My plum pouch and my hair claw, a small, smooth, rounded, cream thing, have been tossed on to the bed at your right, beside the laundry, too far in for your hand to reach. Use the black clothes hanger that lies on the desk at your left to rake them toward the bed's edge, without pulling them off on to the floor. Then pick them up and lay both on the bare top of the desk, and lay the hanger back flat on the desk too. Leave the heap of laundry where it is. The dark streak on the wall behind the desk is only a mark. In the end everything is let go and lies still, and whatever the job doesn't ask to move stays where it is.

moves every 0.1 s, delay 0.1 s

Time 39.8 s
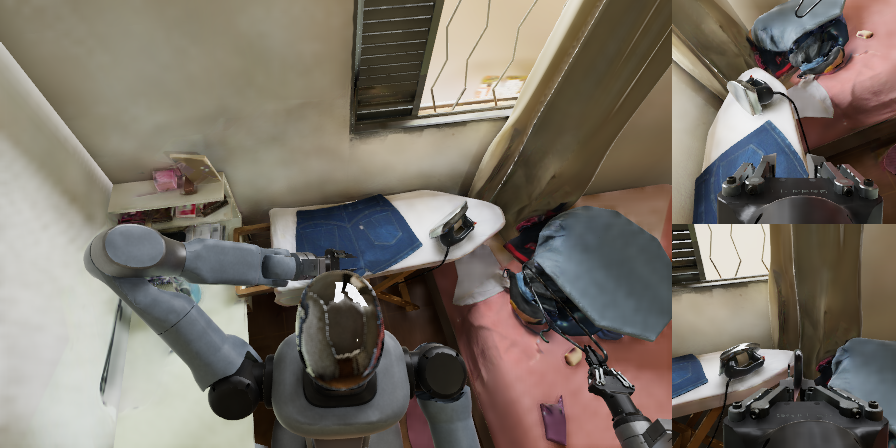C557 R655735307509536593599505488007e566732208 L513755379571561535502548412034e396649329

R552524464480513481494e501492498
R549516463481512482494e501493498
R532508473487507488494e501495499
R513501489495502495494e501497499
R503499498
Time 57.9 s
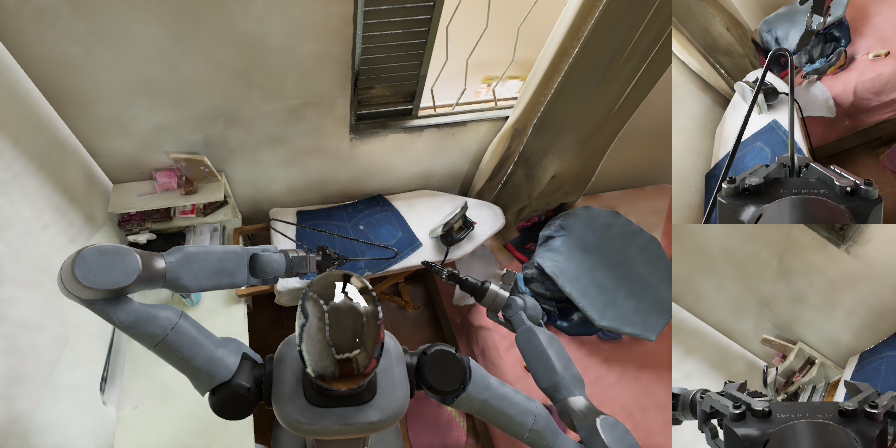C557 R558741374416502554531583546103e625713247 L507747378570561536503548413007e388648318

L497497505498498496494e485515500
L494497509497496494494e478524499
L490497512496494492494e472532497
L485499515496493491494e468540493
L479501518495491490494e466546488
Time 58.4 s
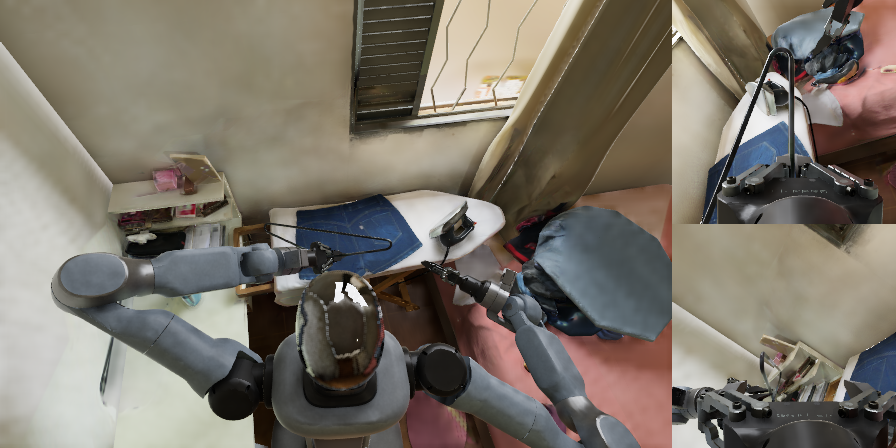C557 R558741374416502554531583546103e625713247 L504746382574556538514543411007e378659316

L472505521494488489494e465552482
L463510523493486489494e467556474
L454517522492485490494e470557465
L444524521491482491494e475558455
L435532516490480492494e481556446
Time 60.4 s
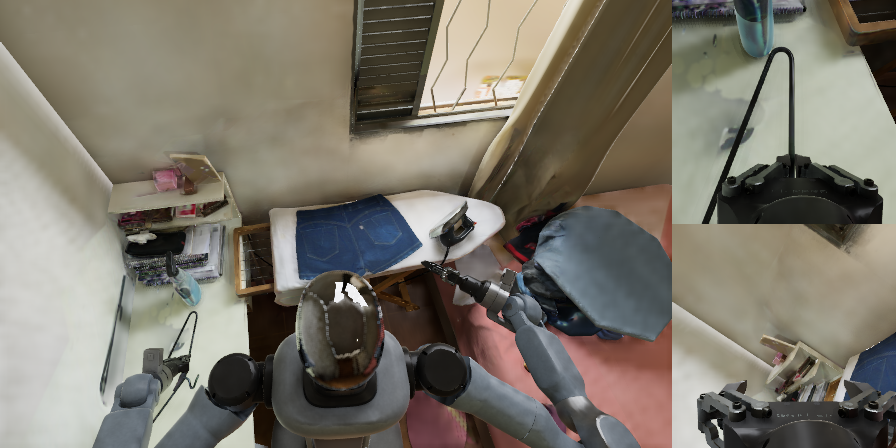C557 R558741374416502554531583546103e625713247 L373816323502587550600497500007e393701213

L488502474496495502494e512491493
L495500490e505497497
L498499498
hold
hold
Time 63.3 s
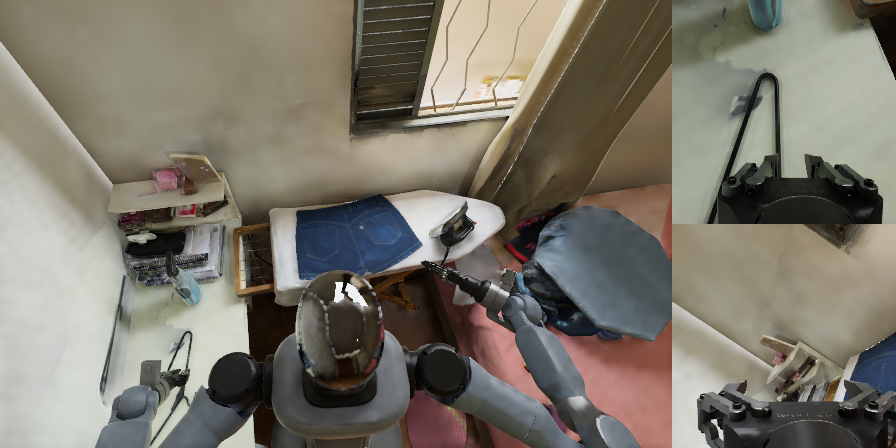C557 R558741374416502554531583546103e625713247 L374816315501589546600500499035e397695211

L538469518500514500540e505496498
L536469520500514500540
L523482512500509500533
L508495503500503500520
L501500498500500500508
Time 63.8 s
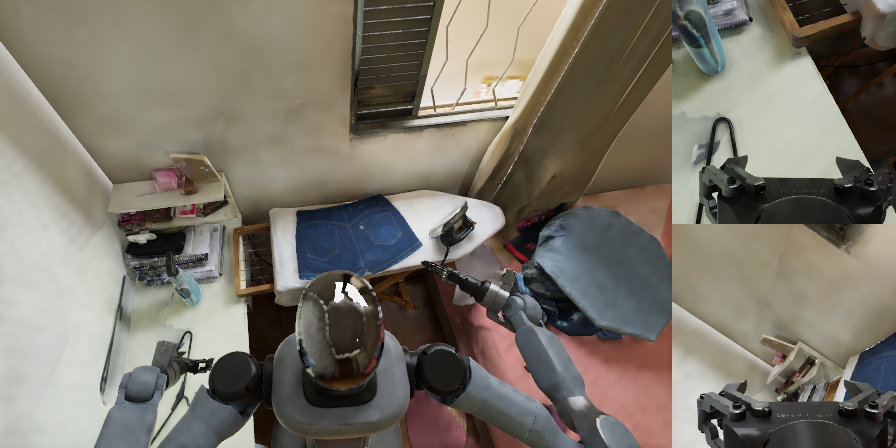C557 R558741374416502554531583546103e625713247 L388803322510589545598500479102e398691211

hold
hold
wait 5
R505505502500501499500e499501499
R520519506499505496500e499502498
R542538512499509491500e498503497
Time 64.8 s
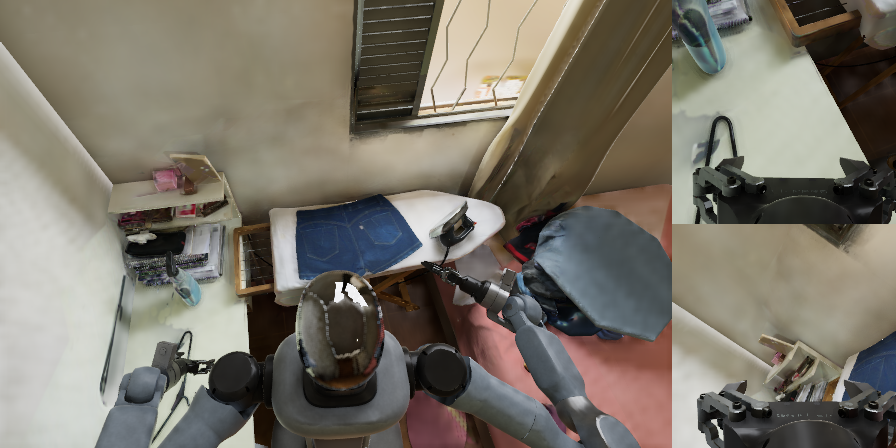C557 R560743374416503554533583546103e625713247 L388803322510589545598500479103e398691211

R564558514497514487500e497505496
R584575511495517484500e496507495
R600589500493518480500e496509495
R613600486490518477500e495510495
R620607466487518476500e495510494
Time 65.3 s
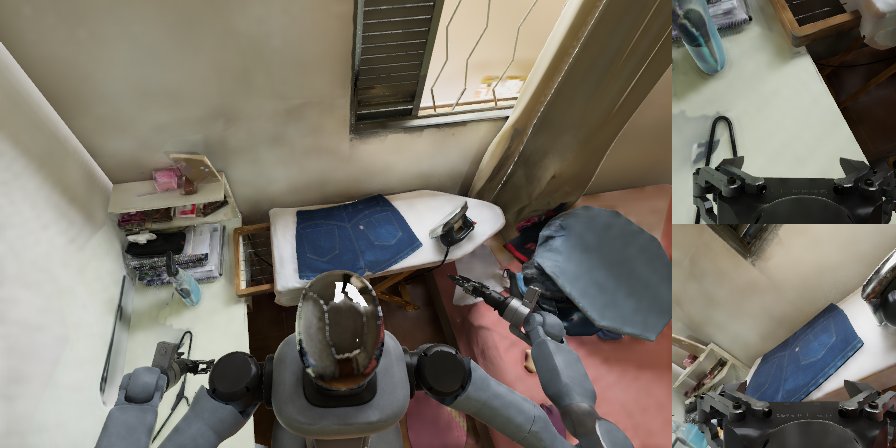C557 R602784376440535572569569524103e624716245 L388803322510589545598500479103e398691211

R575564474492511486500e497506496
R575565459491510485500e496507496
R595586434486510478500e495510496
R572564444488509486500e496507495
R567557435487508487500e496507496
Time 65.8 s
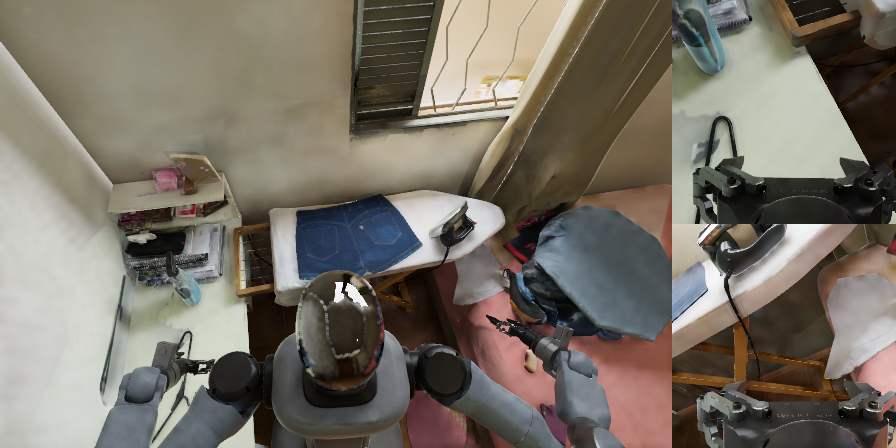C557 R641820354466562571588547500103e622720243 L388803322510589545598500479103e398691211

R578570408483505481500e496510497
R558552425486506487500e496507496
R550543421486505489500e496507496
R554547401482501486500e496509498
R558550373478503485500e495510496
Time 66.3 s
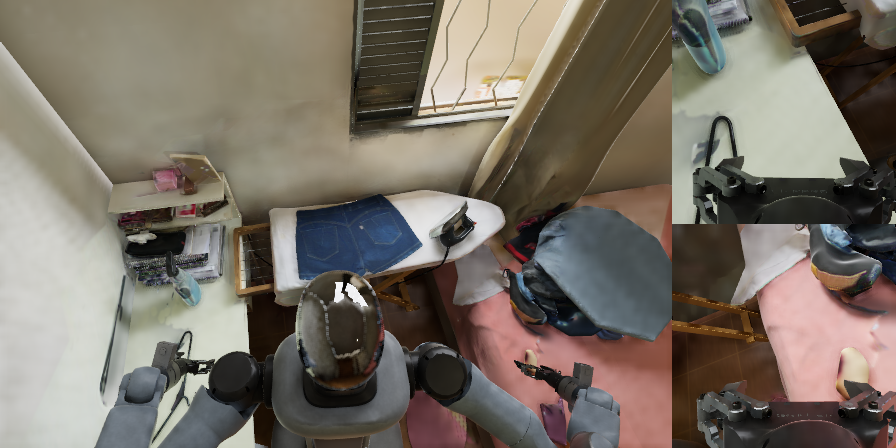C557 R670846316489584553597522486103e620723242 L388803322510589545598500479103e398691211

R544535387481502488500e495509496
R531522407484500492500e496508498
R520513431488500494500e497506499
R511507458493500497500e498503499
R503503482497500499500e499502500
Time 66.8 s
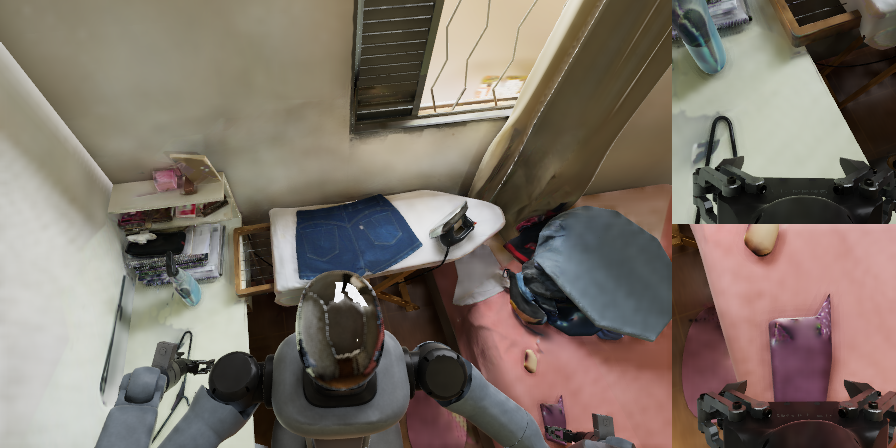C557 R687860269504596527599500483103e618727241 L388803322510589545598500479103e398691211

R501501495
hold
R499501498
R499501498
hold
hold
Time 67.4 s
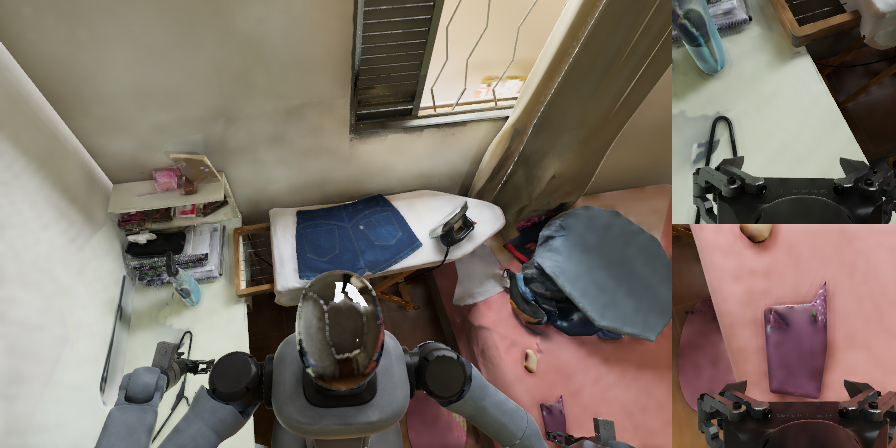C557 R688861266505597525599499483103e618727241 L388803322510589545598500479103e398691211

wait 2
R501505504
R502509508
R504510511500501500500
R504506508
R503507506
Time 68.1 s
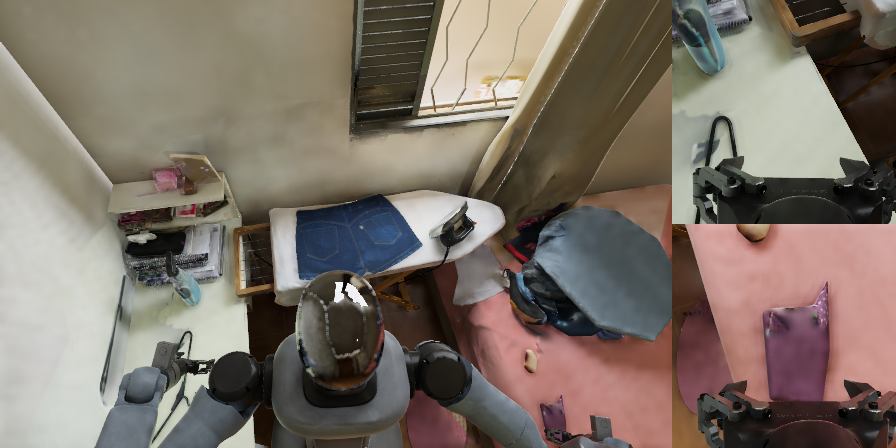C557 R688864269505597525598500482103e618731243 L388803322510589545598500479103e398691211

R502511504
R502513506
R503509505
R503509503
R502512502
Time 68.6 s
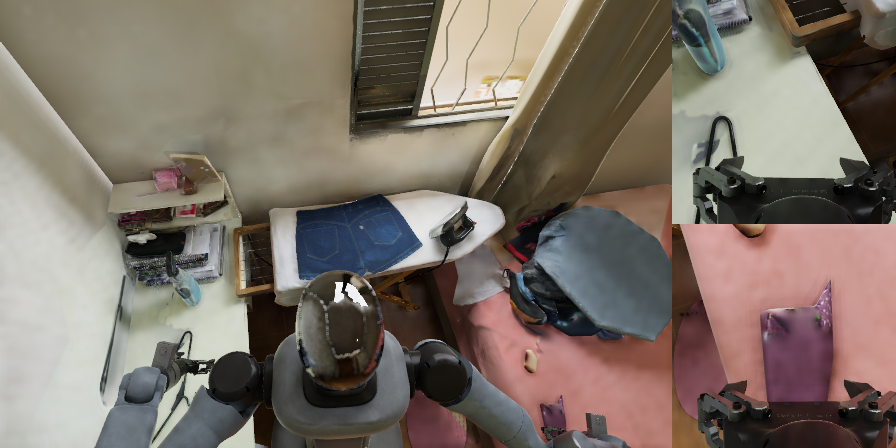C557 R689870270505597525598500482103e618736246 L388803322510589545598500479103e398691211

R501513502
R501507501501501500460
R501502499500501500460
R501500500500500500460
R500500501500500500460
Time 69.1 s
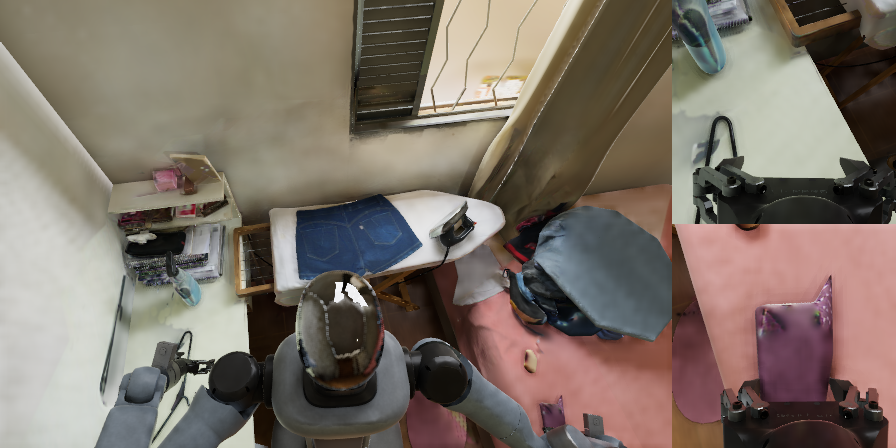C557 R689873271505597525598500481072e618741250 L388803322510589545598500479103e398691211

R500500501500500500460
R500500501500500500460
R500500501500500500460
R498488502
R496475504
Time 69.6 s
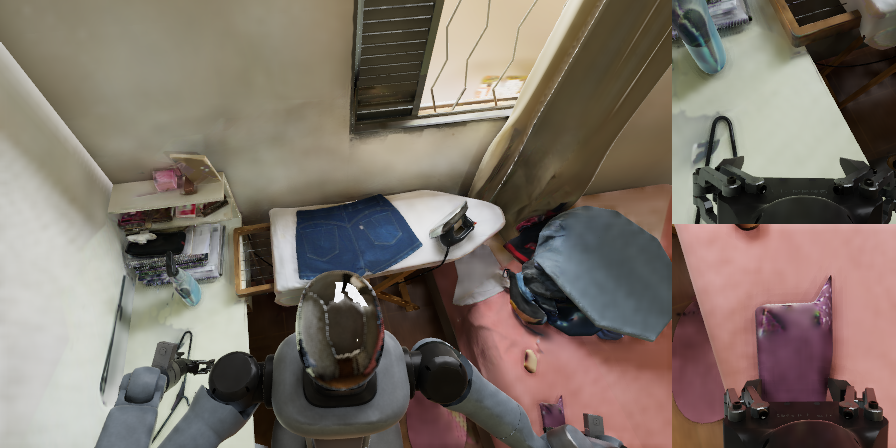C557 R689873271505597525598499481069e618738248 L388803322510589545598500479103e398691211

R486461508500494500490
R476454513501490500490
R466455515500487501490
R460458515500485501490
R459459515500485501490
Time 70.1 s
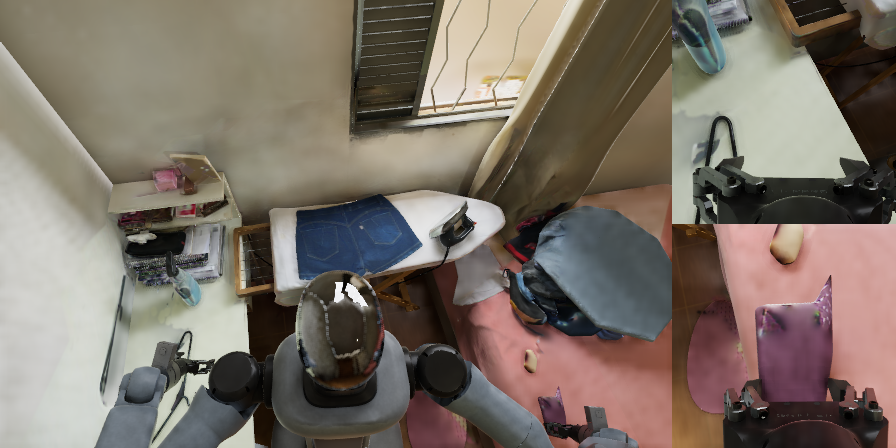C557 R680853275503597525600499494069e618715237 L388803322510589545598500479103e398691211

R460458514500485501490
R461458515501485501490
R461458515501485501490
R461458514500485500490e477471479
R460457515500485500490e472479476
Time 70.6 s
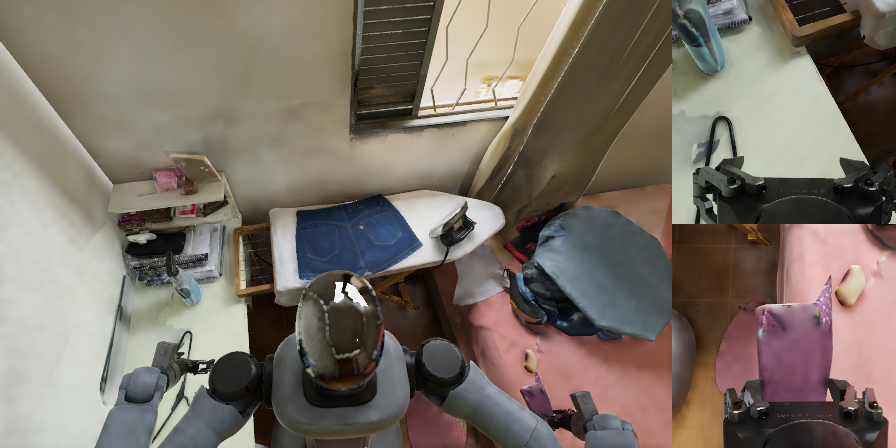C557 R661832281496597524598499520069e613693231 L388803322510589545598500479103e398691211

R476474512502492501490
R492491507501497501490
hold
hold
hold
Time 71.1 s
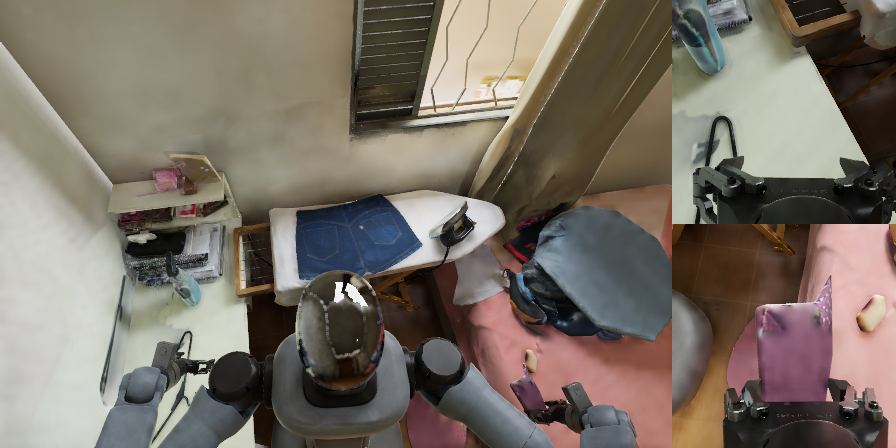C557 R653824284492597525595500530069e608689226 L388803322510589545598500479103e398691211

hold
R498501506500499500490e502501502
R490503524501495502490e509506507
R477505551503490505490e519513516
R463505576504485507490e528518526
R450502592504481508490e533522535
R437496602505477508490e536524545
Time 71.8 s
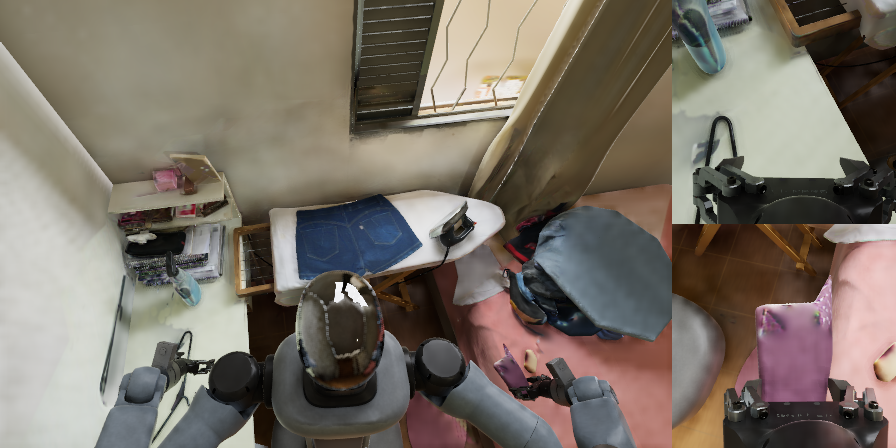C557 R642826306481595525589506544069e616694234 L388803322510589545598500479103e398691211

R425488606505474508490e536523554
R414479602505471507490e534521563
R406469595505469505490e529516570
R403462581505469503490e523510574
R402456567505468501490e516504577
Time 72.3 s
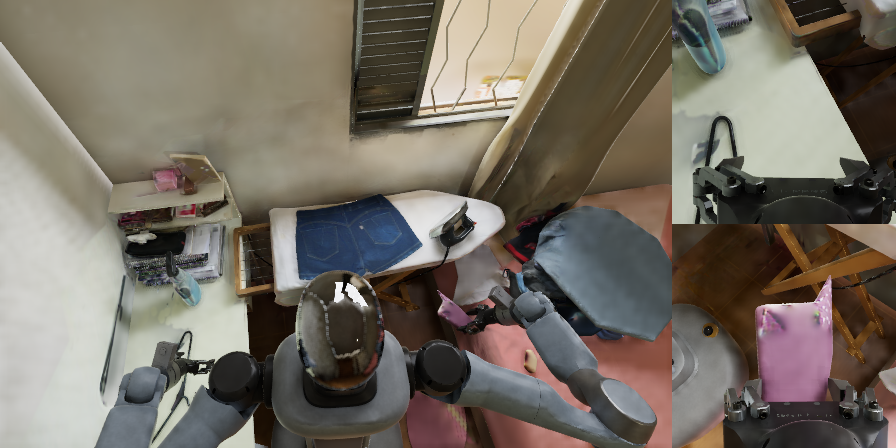C557 R602816356460590516557511581069e632704265 L388803322510589545598500479103e398691211

R406454550504469499490e509498577
R413454536505471497490e502492573
R422457522504473496490e496488567
R433464508503475495490e491484560
R448468504504479494490e489481550
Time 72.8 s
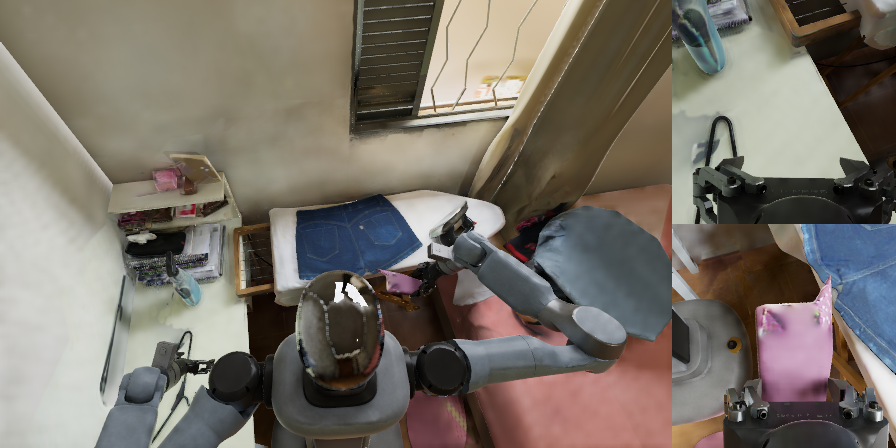C557 R558795376460592500509504599069e635701301 L388803322510589545598500479103e398691211

R459474500504483494490e488483540
R471482497502488495490e490487529
R483489497502493497490e494492517
R494496499501497499490e498497505
hold
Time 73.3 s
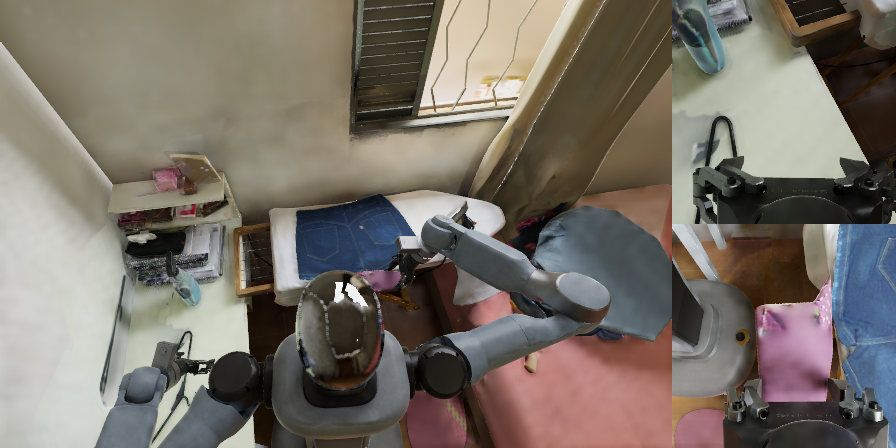C557 R542785376468595496487500599069e631695318 L388803322510589545598500479103e398691211

hold
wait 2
L501500503e497501502
L505500509501502499500e491503505
L512500518502504497500e484507510
L517500528504506496500e477510515
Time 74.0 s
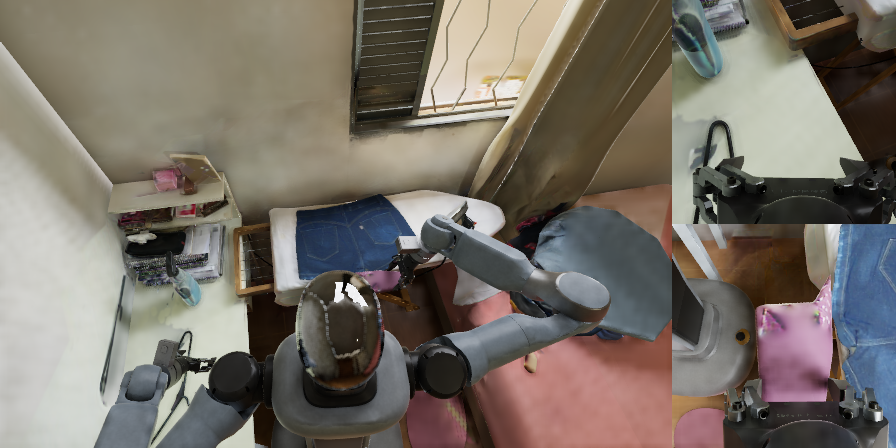C557 R542785376468595496487500599069e631695318 L390803325512588546597499477103e395692213

L522499536505508496500e470513521
L527497542506510495500e466515527
L534495548507511494500e462516534
L540493551507512494500e460516542
L547491552507514494500e460516549
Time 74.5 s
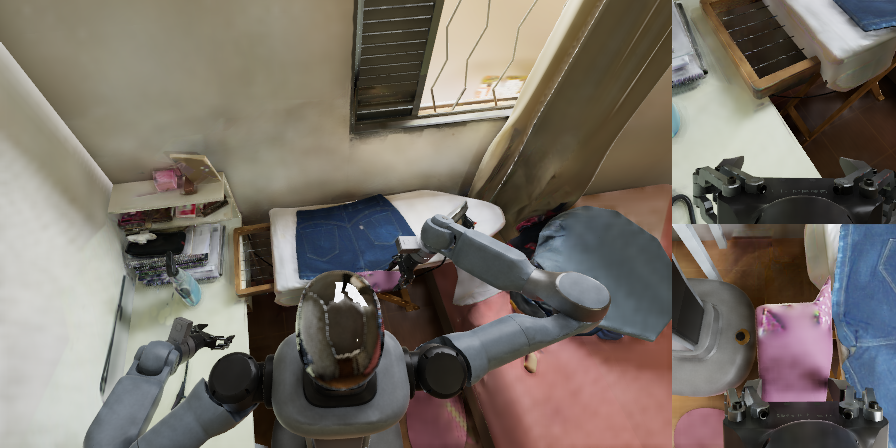C557 R542785376468595496487500599069e631695318 L405802345528582551592493461103e379699227

L552488552507515493500e462516556
L557485551507515493500e465513563
L561482549507516494500e469510570
L567480544506517494500e474506576
L569479539506517495500e482502579
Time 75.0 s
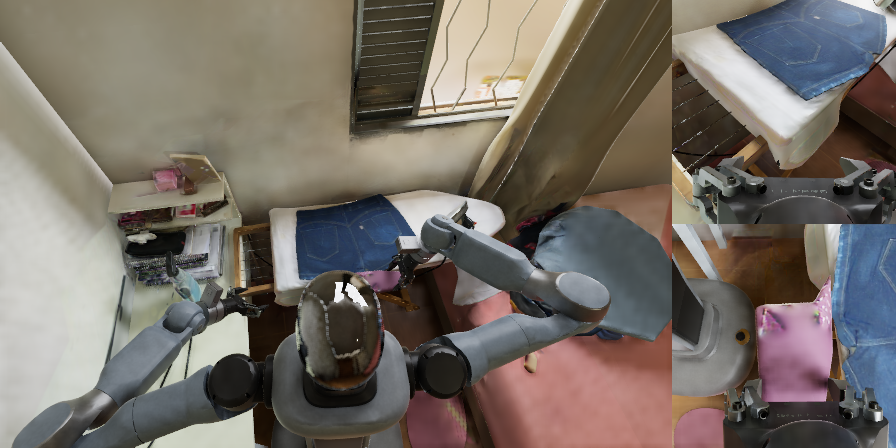C557 R542785376468595496487500599069e631695318 L436794371552570548576488436103e362705259

L571478533506517496500e489498581
L572478526505517496500e498494582
L573480519504517497500e506488582
L569480514504516499500e514482580
L568482507504516500500e521480575
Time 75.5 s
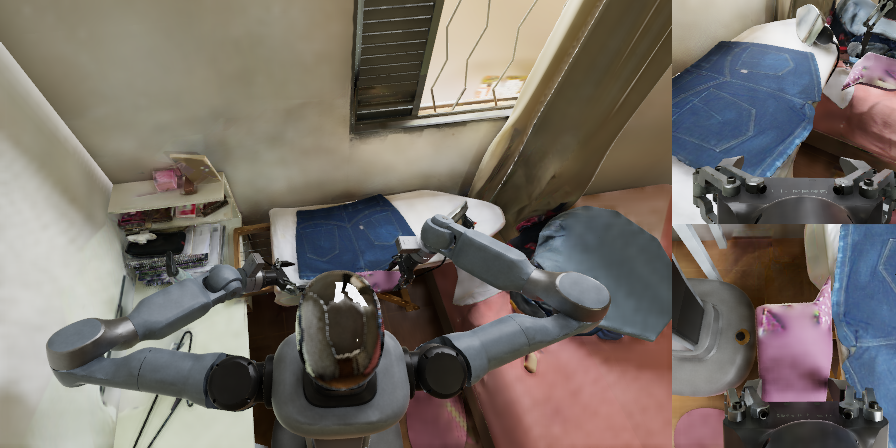C557 R542785376468595496487500599069e631695318 L475783384570562534551489415103e360702300

L565485502503515501500e527478570
L562487498503514502500e533476564
L556490494503513502500e537475557
L550494491503512502500e538474549
L544497490502511503500e539476542
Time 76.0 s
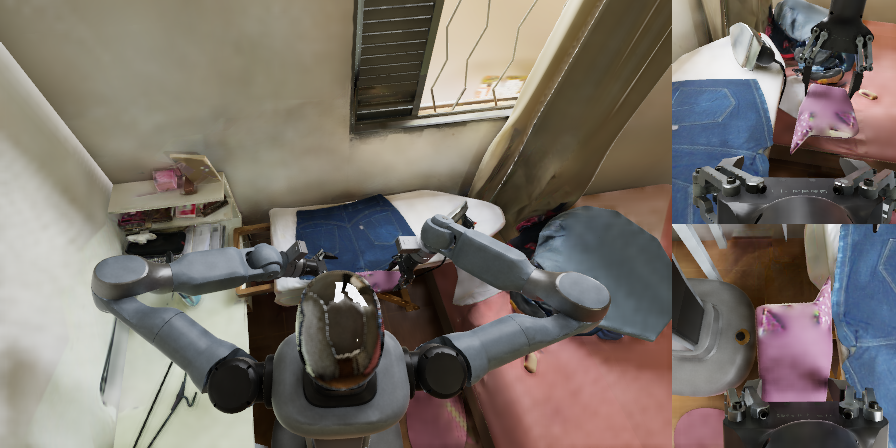C557 R542785376468595496487500599069e631695318 L507776381576562518527494404103e375690334

L539498489502509504500e538478535
L533499491502508503500e536480528
L527500490502507503500e531482521
L520502493502505503500e526486516
L515501495501503502500e519490511
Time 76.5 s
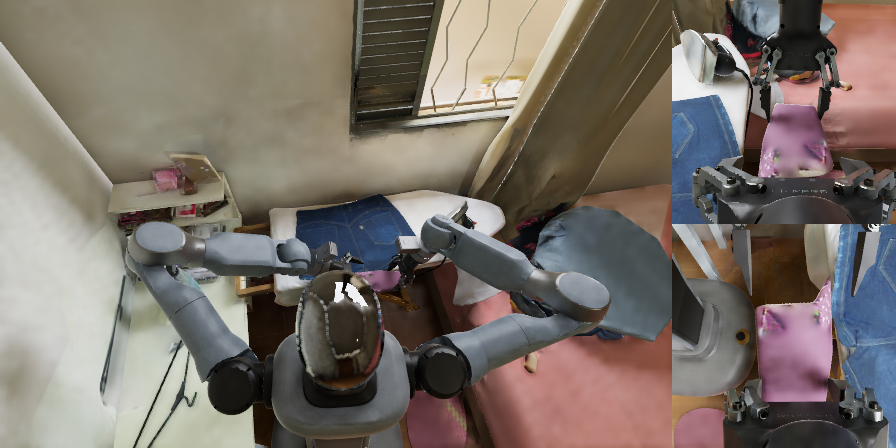C557 R542785376468595496487500599069e631695318 L525776375575566508512498401103e392680349

L508501499e511494506
L503500501e504497502
hold
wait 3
L504503502
L508506502
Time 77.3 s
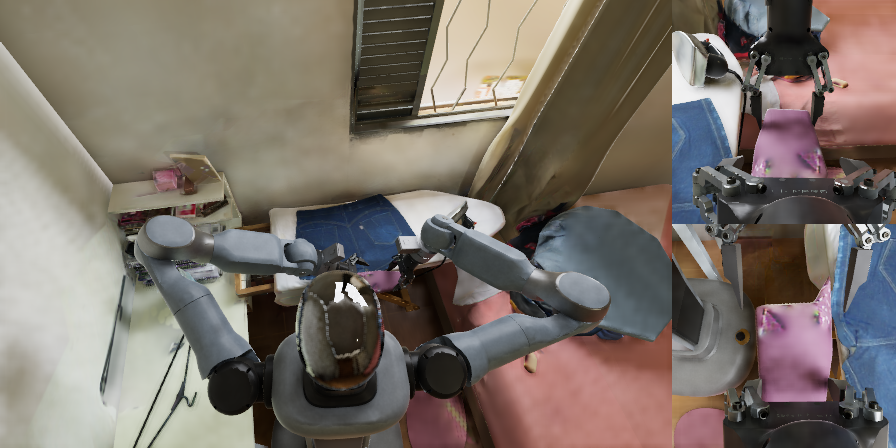C557 R542785376468595496487500599069e631695318 L529776374574567507511499401103e397678352

L507506500
L506505501
L506505501
L507505501
L507505501
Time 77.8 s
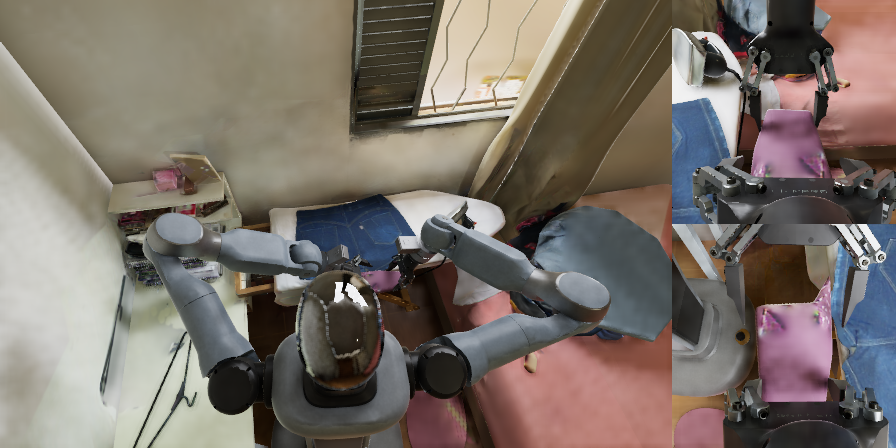C557 R542785376468595496487500599069e631695318 L532779374574567507511499401103e400680355

L506504501
L505504501
L504503501
L504503500
L504503500
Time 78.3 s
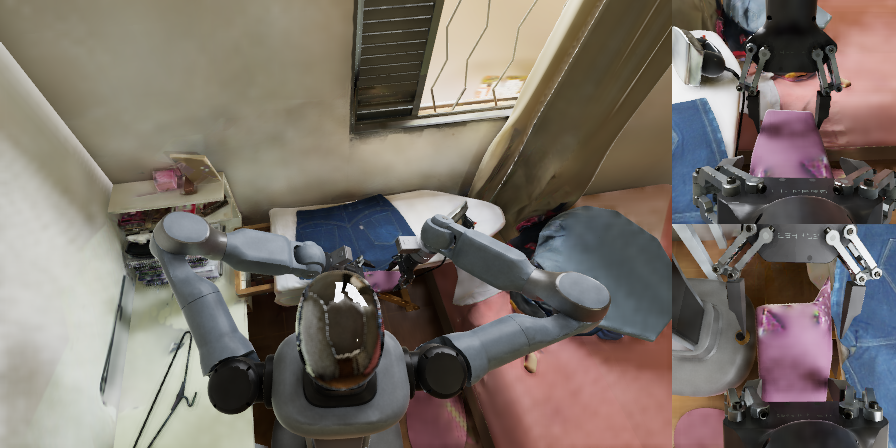C557 R542785376468595496487500599069e631695318 L534782374574567507511499401103e403681357

L504503500
L504502501
L504502501
L504503501
L504503501
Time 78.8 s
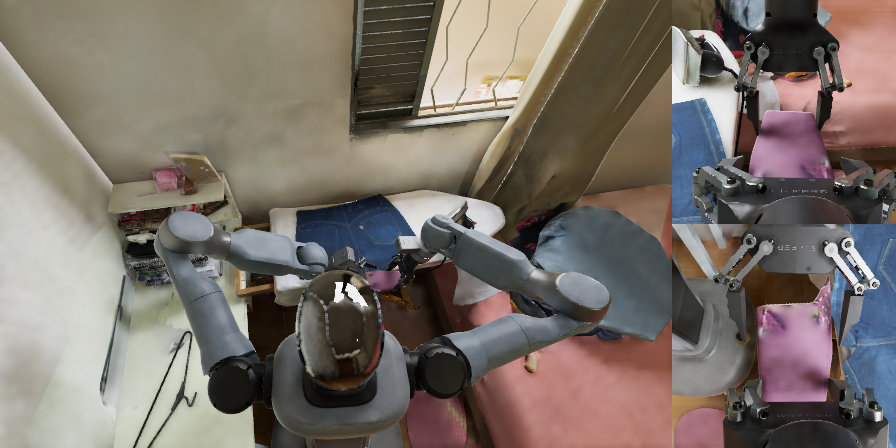C557 R542785376468595496487500599069e631695318 L536783375574567507511499401103e405683358

L504503501
L504503500
L504503500
L504502500
L503501501501501500460
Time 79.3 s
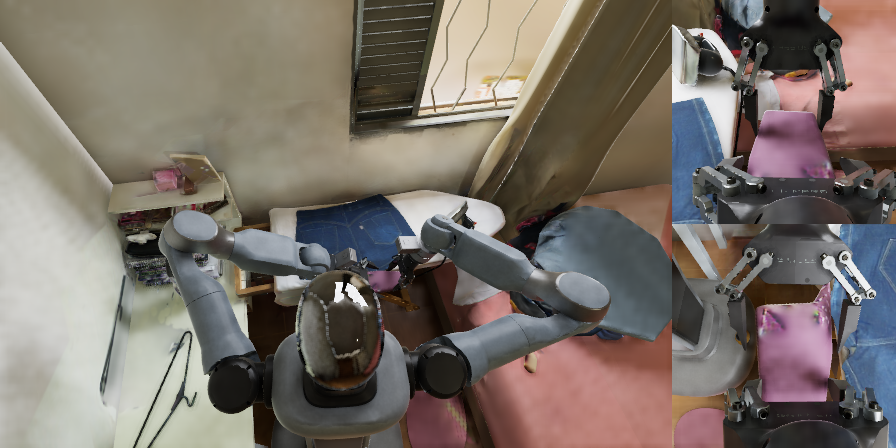C557 R542785376468595496487500599069e631695318 L537785375574567507511499401103e406684360

L501500501500501500460
L500500500500500499460
R499499502 L501500497500500499460
L501500496500500500460
L501500496499501500460
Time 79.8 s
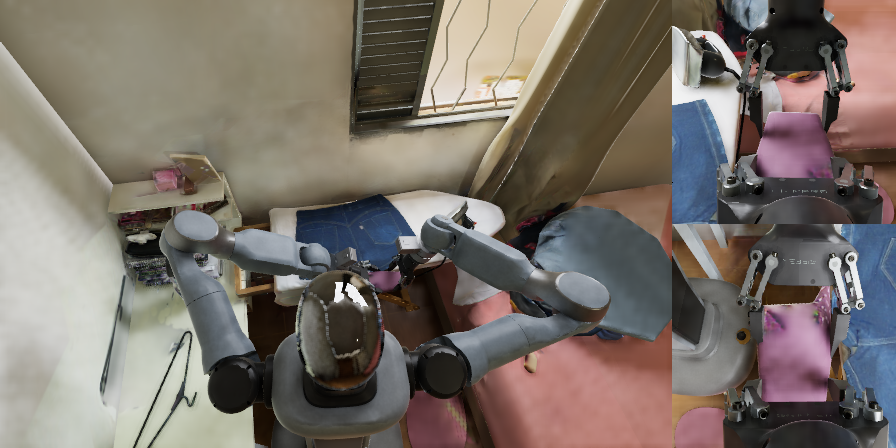C557 R542785376468595495486500599069e631695318 L538785376574567508511500401074e407684360

L501500496499501500460
L501500497
L501500497
L501500497
L501500497
L501500497
L501500497
L501500497
L501500497
R500499501501500500535 L501500497
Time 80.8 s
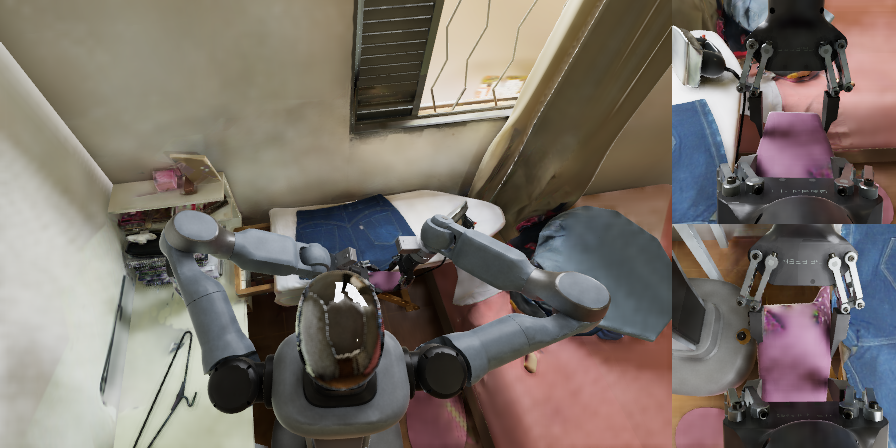C557 R542785376468595495487500599069e631695319 L538785376574567508511499401074e407684360

R500499501501500500535 L501500497
R500499501500500500530 L501500497
R501500499499500500512
hold
hold
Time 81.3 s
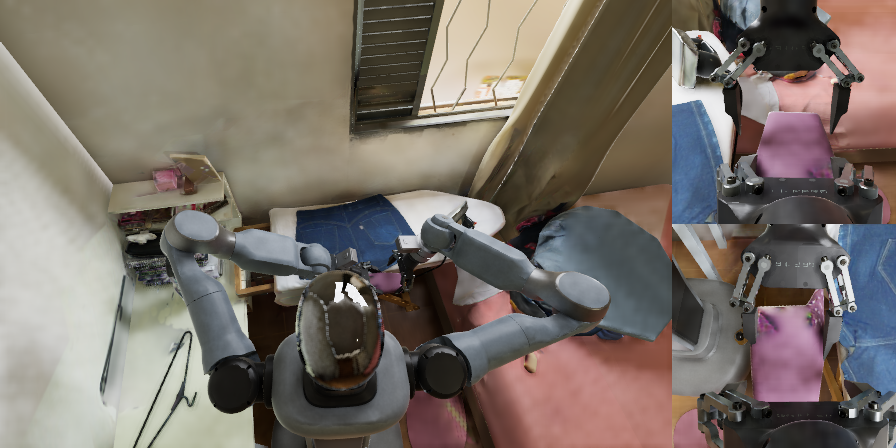C557 R542785376468595496487500599103e631695318 L538785375574567507510499401074e407684360

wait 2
R502495500
R504489500
R505485502
R505487503
R506488502501502500500 L498498501
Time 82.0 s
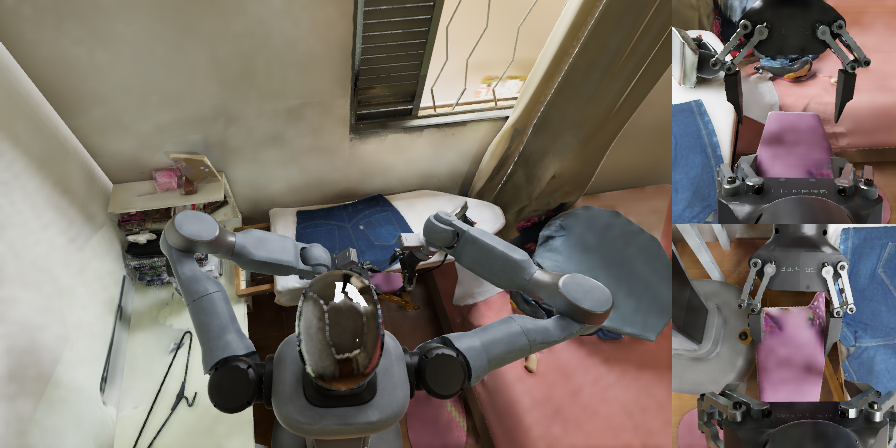C557 R543781376468595495486501599103e631694317 L538785375574567507510499401074e407684360

R507487501 L497496500
R507486500500502500500 L497495499
R507486500 L497495498
R507487500500503500500 L497495498
R507487501499503500500e501493493 L497495498
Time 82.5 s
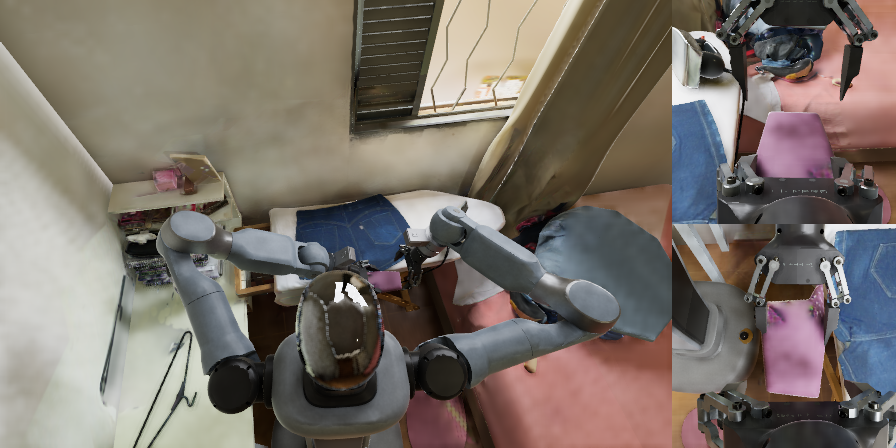C557 R547774375468595496489501599103e633694313 L536783375574567507510499401074e405683358

R506487500e501492494 L498495498
R515475499499505499500 L490485498
R523464497498509500500 L483475497
R526458499498510500500 L480470498
R526457498498510500500 L481470497
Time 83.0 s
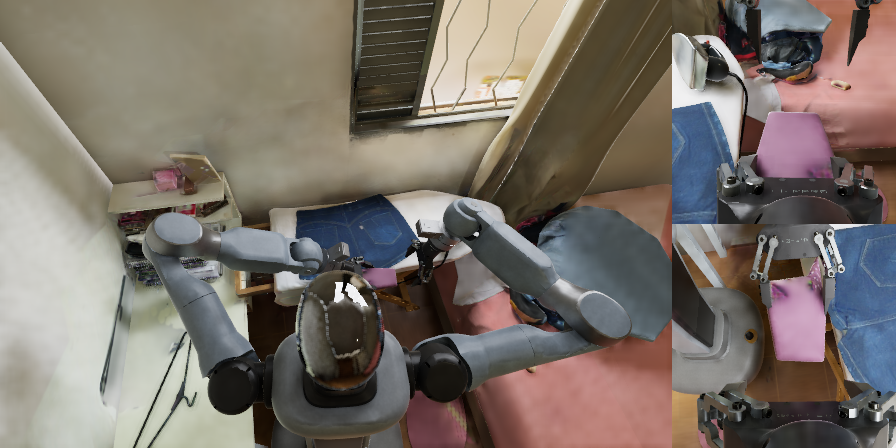C557 R554762373468595495498505600103e634692306 L531776375574567507511499401074e399678353

R526456499499510500500 L481470497
R526457498498510500500 L481470497
R520470499499507499500e494460479 L489482497
R516481503501505499500e497477485 L497494499
R506494502 L500501497
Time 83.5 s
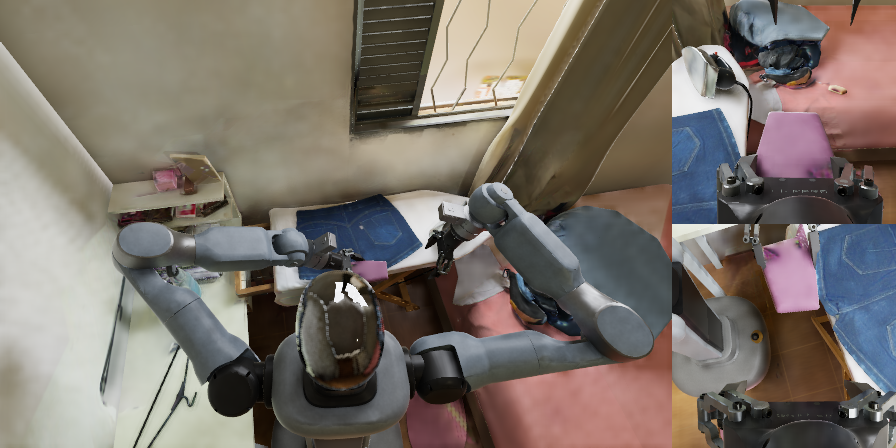C557 R564746372468595495510509599103e633683298 L523763375574567507511499401074e390672344

hold
hold
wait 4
L498500502e498501499
L492500509501497499490e492504495
L483499520502494497490e483510488
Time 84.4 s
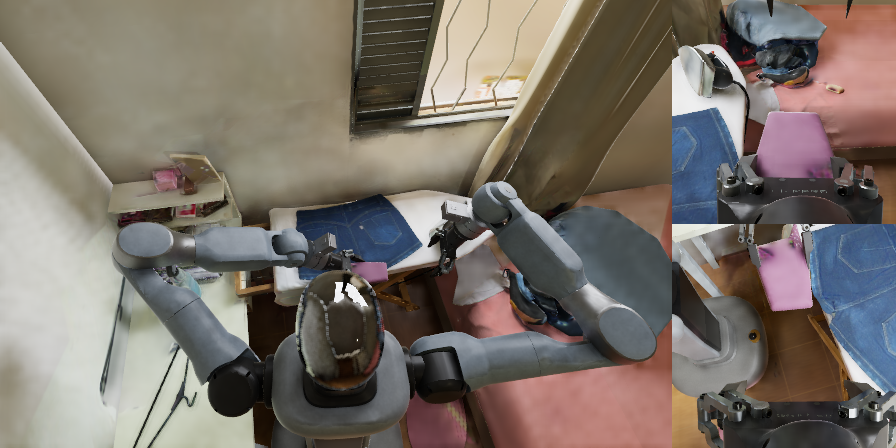C557 R565745372468595496511508599103e633682297 L522764375574567507511499401074e389673342

L473500526502491496490e475515482
L464501532502489495490e469519475
L454503536502487494490e465524468
L444507538502484494490e463527460
L433511536502482494490e463530452
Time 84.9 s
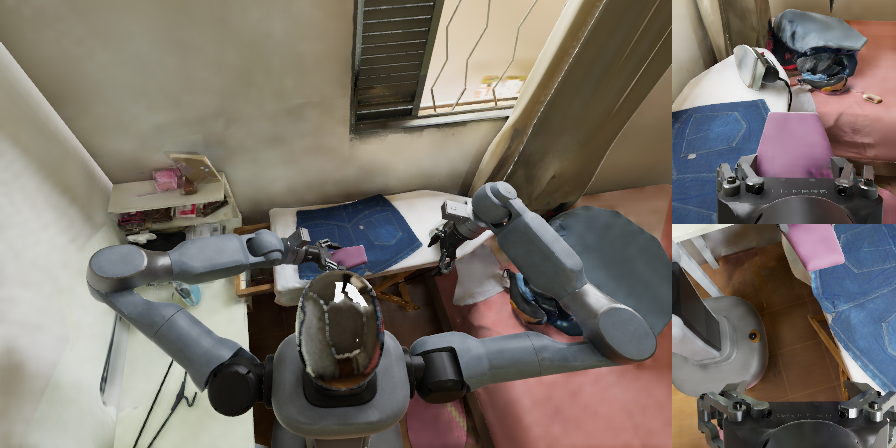C557 R565745372468595496511508599103e633682297 L504765390576561524529502404074e375682330

L425517531503481495490e465532444
L417523523502480495490e469533437
L413528513501479496490e475533431
L409533504501478497490e482533426
L409537492500478498490e490530423
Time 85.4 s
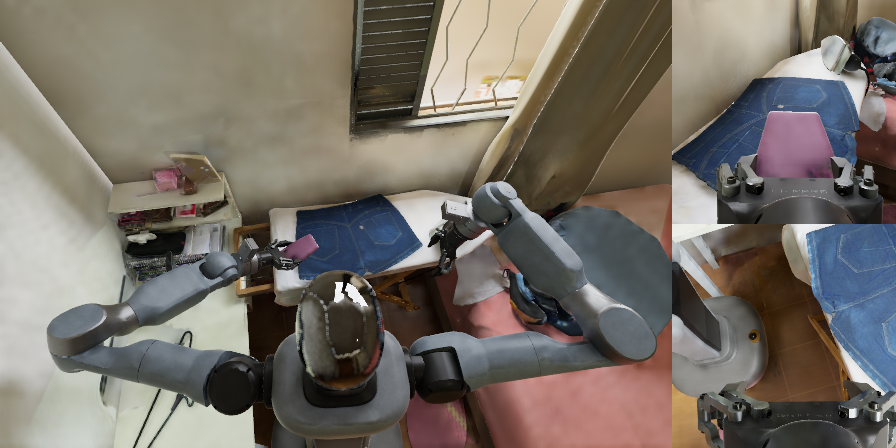C557 R565745372468595496511508599103e633682297 L462776401567554552560502420074e360698299

L411541480499479498490e499527421
L416542469499479499490e507524421
L421543460498480500490e515521422
L431540453498481500490e522517426
L439538449497482501490e527512432
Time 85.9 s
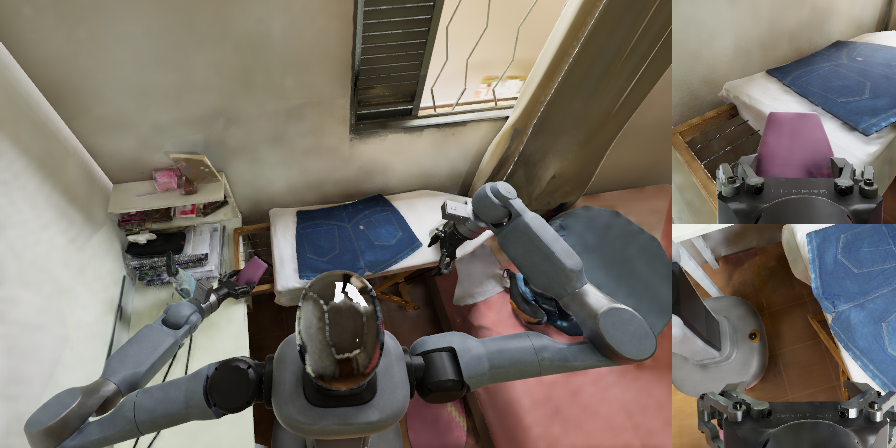C557 R565745372468595496511508599103e633682297 L419797387544555571585500448074e362711258

L449537445497483501490e531509439
L459532447497485501490e532506446
L467528449497487500490e532503454
L475522456498489500490e529501463
L481518462498491501490e525500471
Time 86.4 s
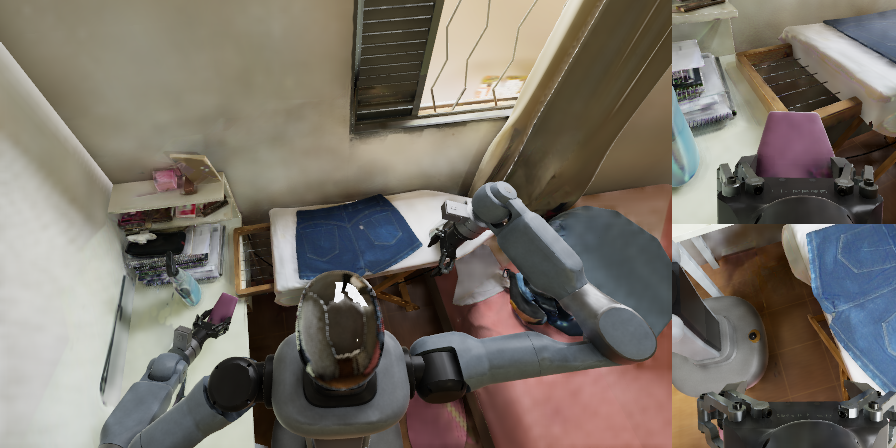C557 R565745372468595496511508599103e633682297 L396814360523559577596500472074e376715230

L487512473498494501490e519499480
L492506485499496500490e511499489
L497502494e504500495
L499500498
hold
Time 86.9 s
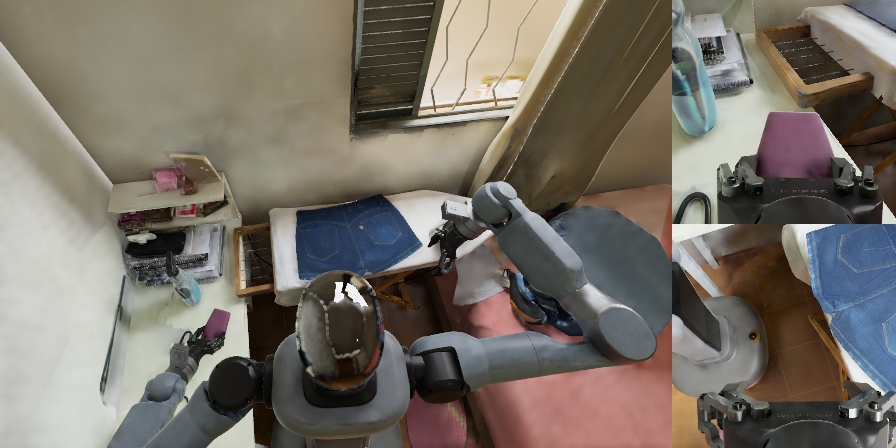C557 R565745372468595496511508599103e633682297 L392819350516562577598499480074e384715222

hold
hold
hold
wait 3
L499505500
L499510500
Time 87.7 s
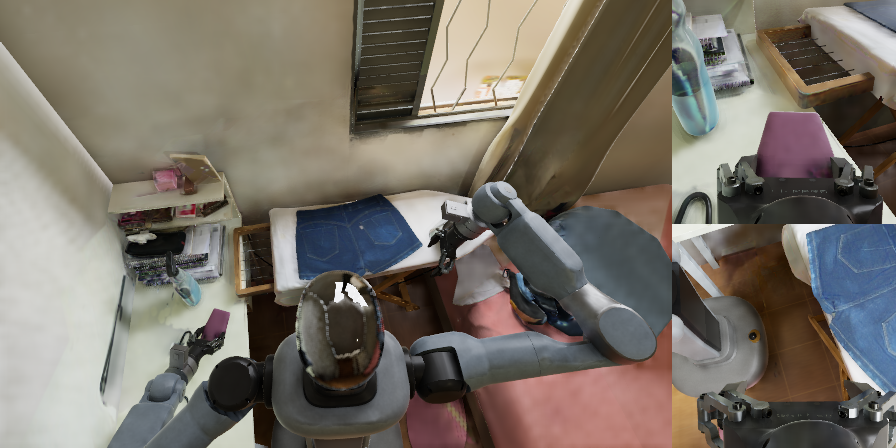C557 R565745372468595496511508599103e633682297 L392819350516561577598500480074e384715222

L499514500
L500515500
L500515500
L499515500
L499515501
